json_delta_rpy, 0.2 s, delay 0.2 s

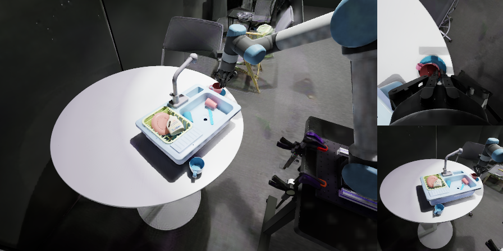R 654 -249 55, 8 -2 -100, -79 -61 -6, 5. Camera 436 586 658, 30 -60 -74, -89 -45 0

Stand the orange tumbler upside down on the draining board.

{"arm": {"position": {"x": -0.1, "y": 0.6, "z": 6.2}, "grip": 0.28}}
